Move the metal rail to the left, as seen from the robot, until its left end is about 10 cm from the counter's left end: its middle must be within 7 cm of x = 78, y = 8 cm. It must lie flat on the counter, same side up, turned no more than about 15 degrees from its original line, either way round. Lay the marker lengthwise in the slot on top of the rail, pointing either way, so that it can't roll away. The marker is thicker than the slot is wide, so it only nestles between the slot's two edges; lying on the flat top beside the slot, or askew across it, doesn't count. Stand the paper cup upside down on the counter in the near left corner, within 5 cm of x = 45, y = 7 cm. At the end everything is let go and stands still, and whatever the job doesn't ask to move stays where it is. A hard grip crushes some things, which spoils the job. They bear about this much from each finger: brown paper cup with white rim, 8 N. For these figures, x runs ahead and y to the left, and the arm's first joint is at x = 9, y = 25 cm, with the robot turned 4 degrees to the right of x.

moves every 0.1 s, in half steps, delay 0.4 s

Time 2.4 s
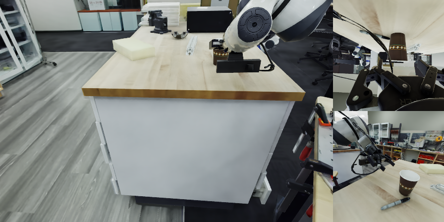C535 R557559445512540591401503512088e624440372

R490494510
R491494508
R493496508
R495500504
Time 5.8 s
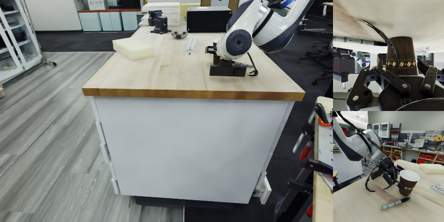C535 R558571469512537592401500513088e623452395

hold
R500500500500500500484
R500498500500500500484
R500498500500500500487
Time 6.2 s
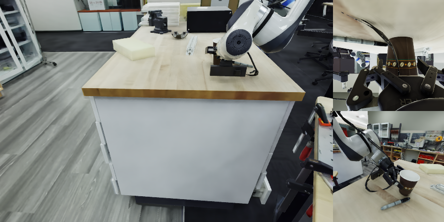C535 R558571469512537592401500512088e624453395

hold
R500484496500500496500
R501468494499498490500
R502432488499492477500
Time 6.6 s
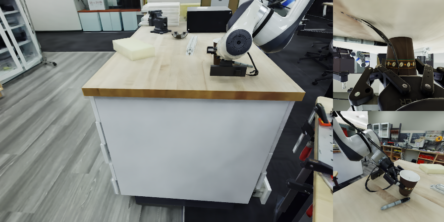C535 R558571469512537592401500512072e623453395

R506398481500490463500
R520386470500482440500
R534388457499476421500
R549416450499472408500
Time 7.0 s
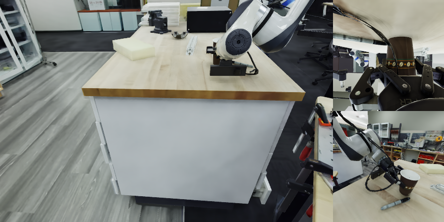C535 R557570469511537592401505510073e624451393

R560442447498472402500
R566464448497472400500
R564476449496474397500
R561478449496476397500
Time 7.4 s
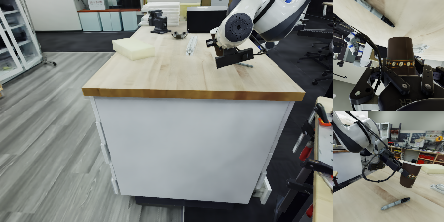C535 R557556466512533594408539498073e625445384

R561476449499478396500
R560472451500480394500
R562472452502482395500
R562472452500484394500
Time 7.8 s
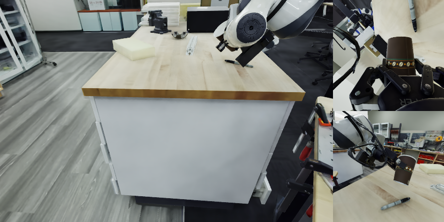C535 R563554461513529595441579484073e626440375

R562474452500486394500
R562478452500486394500
R559482453499488396500
R559486453497490395500
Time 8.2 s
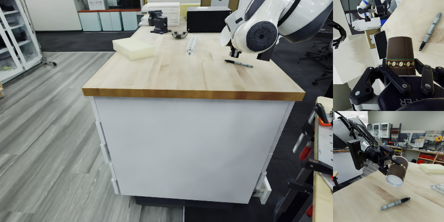C535 R569553455515523596493597478073e625439371

R559490453497492395500e488494468
R558494455497494395500
R558500455497494395500
R559506457496496397500
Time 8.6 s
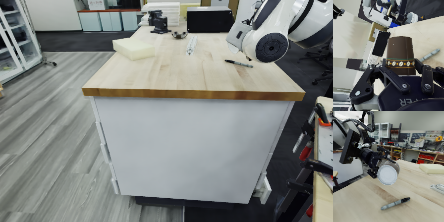C535 R576553450516517597547586477073e624438368

R559516460495500396500
R554520466495502412500
R546520471496504426500
R537514480497506448500
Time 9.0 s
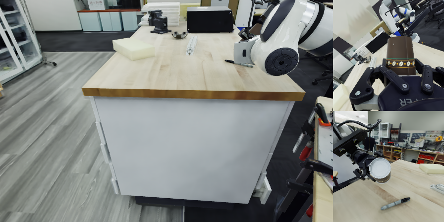C535 R582553444517509598586547481073e622439368

R529508485499506465500
R524502491501506482500
R520496493502506492500
R519492495504506498500
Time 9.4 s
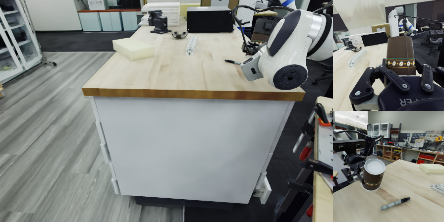C535 R586556440518505598598508482073e619441372

R518492496504506498500
R516492495504506500500
R514492496504506500500
R509494496
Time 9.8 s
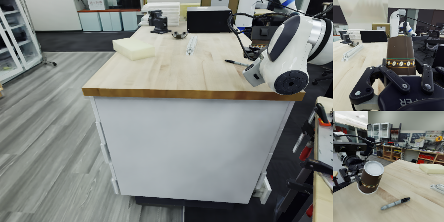C535 R587558439518505598598500482073e618443374

R505498498e497498489
hold
hold
hold
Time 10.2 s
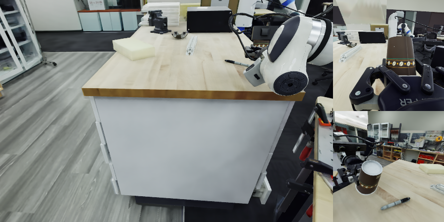C535 R589556438521503598598499479073e617443374

hold
hold
hold
hold
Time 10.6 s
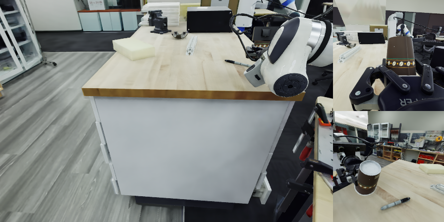C535 R590557438521502598598499479073e616443373

hold
hold
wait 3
R504512498
R507526495
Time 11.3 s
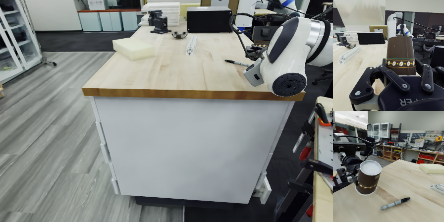C535 R589557438522502598598500478073e616443373

R514550492503498499500
R519572488504498498500
R513578489505498496500
R502578492
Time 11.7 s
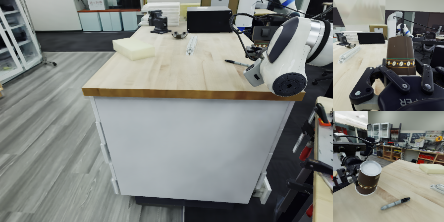C535 R590557439522502598598501478073e615444375

R491564492
R485548489
R483536486
R483528486504494500500
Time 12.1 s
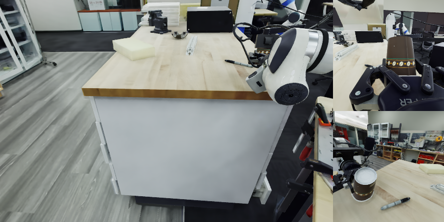C535 R593565436523502597597500477073e611448380

R486528485
R487528486
R492526491e474530517
R494522494e479526516
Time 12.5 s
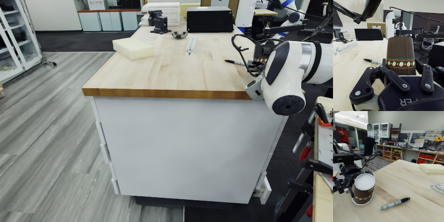C535 R593569435523501597597500477073e606454385

R495518497
R498518496
R498516496
R499516497
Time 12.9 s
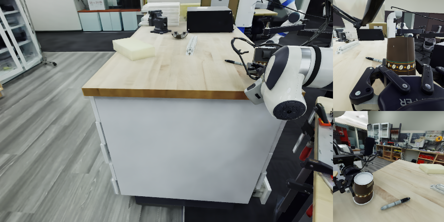C535 R592571433521500598598500479073e604456386

R499516497
R499514497
R500512500
R499506502
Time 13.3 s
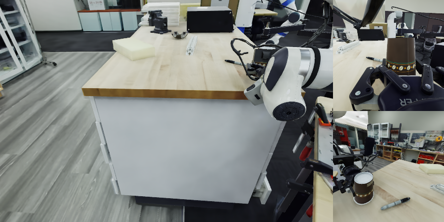C535 R591571433521500598598500479073e603457386

R499504502
R499504502
hold
hold
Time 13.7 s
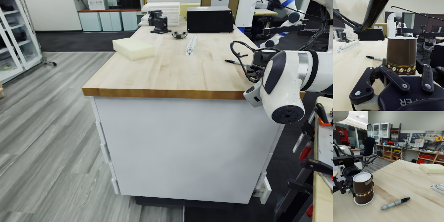C535 R591572433521499598598500479073e602458388

R499502502497500501515
R499502502497500501515
R498484499495502502513
R498462499495506502500
R498418495489512503500
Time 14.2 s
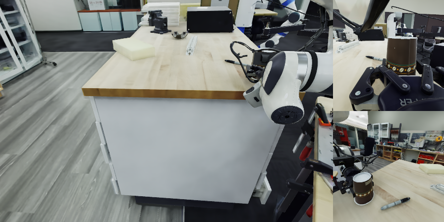C535 R591572433521499598598500479075e602459388

R500378491485518503500
R497334494479522504500
R496302500476520505500
R481308542476514505500e650382219
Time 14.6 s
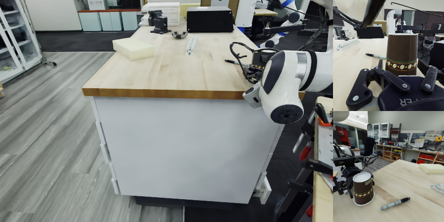C535 R591574432524504597597501476088e606455384

R465316586480506507500
R449360630482500508500
R439418652480496507500
R431472663476494505500
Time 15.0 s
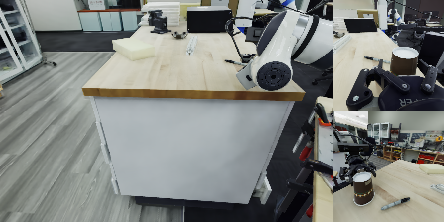C535 R587559432536523591593500464088e619441368

R419508670473492503500
R410532674470490504500
R399544677470490504500
R393552676470488504500
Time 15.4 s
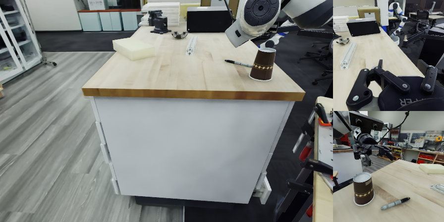C535 R578540453533532589593503465088e629435354

R389558676470488504500
R388568673473486503500
R386574672473486503500e452614650
R385582670475486504500e446630640
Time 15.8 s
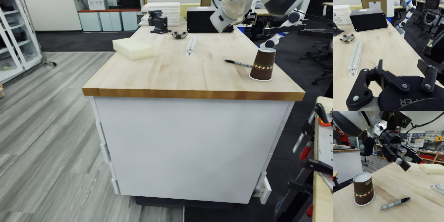C535 R567544478528545585594502467088e626440373

R382586668475486504500
R383586654475488504500
R382586647475488504500
R394570626479490504500
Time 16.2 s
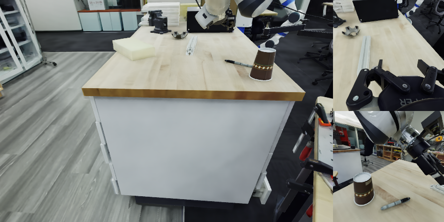C535 R555554504523557579596501471088e622454395

R404556609481490505500
R419536578486492504500
R431518557490492506500
R440500537493494505500
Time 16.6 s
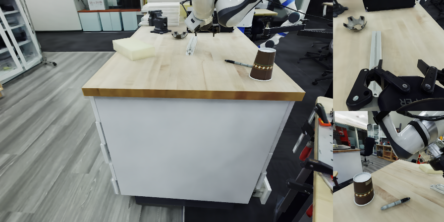C535 R544568525519566573597499475088e616474410

R448490523495494504500
R456486512494494503500
R461484503495494502500
R464478498496496502500
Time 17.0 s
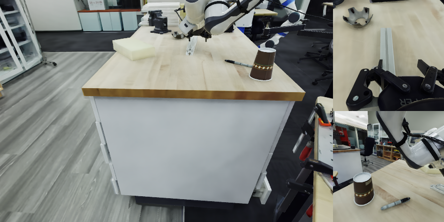C535 R539576535517569570597499477088e611490416

R466476495496496502500
R467474493496496502500
R468474491496496502500
R474478492
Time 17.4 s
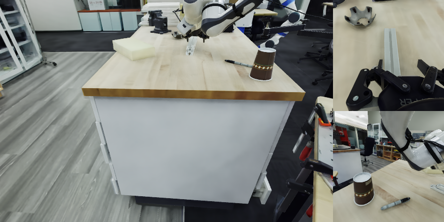C535 R537577538517570570597499477088e610494417

R485486494
R495494497
R504498498
R505500498
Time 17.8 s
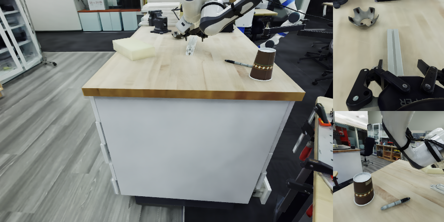C535 R534575537514571569598501479088e609495416

R505500498
hold
hold
hold
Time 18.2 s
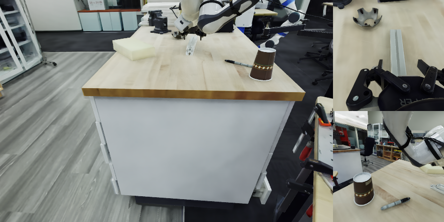C535 R533574537514571569598501479088e608495416

hold
R500506500
R500512500
R499516502
R498520503
R497522505
R496520507
R495520509502498501500
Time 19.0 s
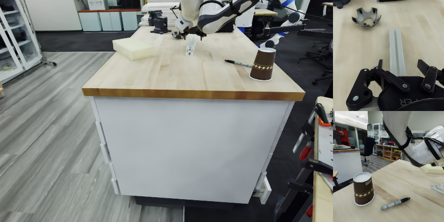C535 R533575537515571569598500479088e608495416

R494520510
R491518511
R490518513
R488518514504496500500
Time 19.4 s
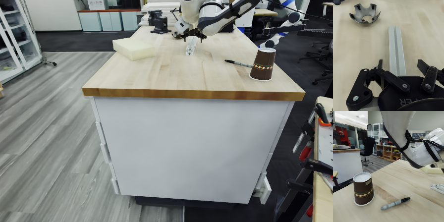C535 R534578536515572568598500479088e608496416

R488514514504496500500
R489508512504496500500
R490504513506496501500
R490500513506496501500
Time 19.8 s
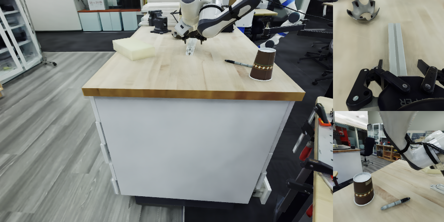C535 R534580536515572567598499479088e608498417

R492500514506496501500
R492500514506496501500
R491500511504496500500
R495500509
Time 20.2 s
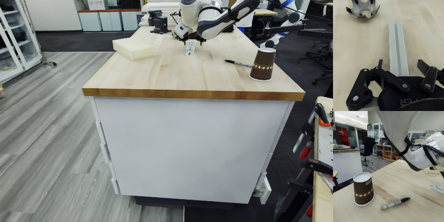C535 R533581536515572567598499479088e607499417

R496500507
R498498503
hold
hold
hold
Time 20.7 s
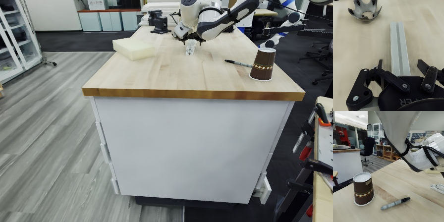C535 R532582538514571569598500480088e607500417

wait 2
R501500498500500500460
R501498498500500500460
R501498498500500500460
R501498498500500500460
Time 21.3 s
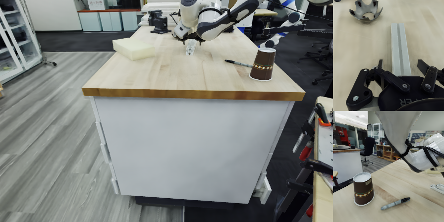C535 R532581538514571569598500480088e607501417

R501498498500500500460
R501498498500500500460
R501498498500500500460
R501498498500500500462
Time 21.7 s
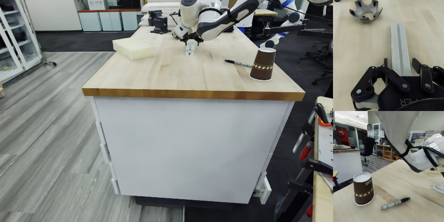C535 R532581538514571569598500480056e607501417

R501482498500500500462
R501468498500500500462
R497444477
R494418458
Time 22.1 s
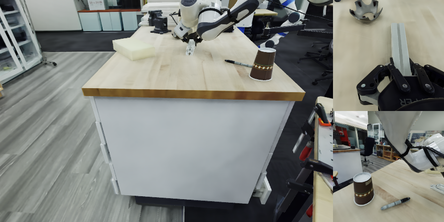C535 R532581538514571569598500480038e607501417

R486422411
R486436375
R490456343
R498468329500506496490
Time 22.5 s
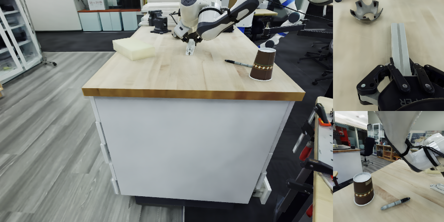C535 R531579537513571569598500482038e607498416

R504472327503506495490e506366432
R507470329505506496490e502374428
R510466333506506494490
R512462337506508494490
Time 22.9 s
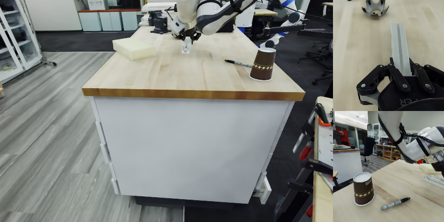C535 R524575520510573568599502483038e608486412

R515462340506508497490
R514462342506508497490
R513476363506508497490
R513488383505508496490
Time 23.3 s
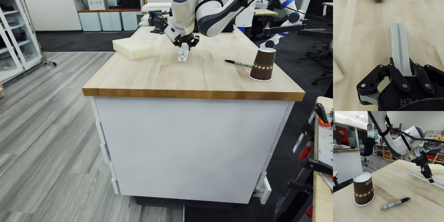C535 R519576495510573568599501484038e606474405

R515502426504508498490
R516512461504508498490e486488476
R519510488504508498490e488494484
R515506502505508498490
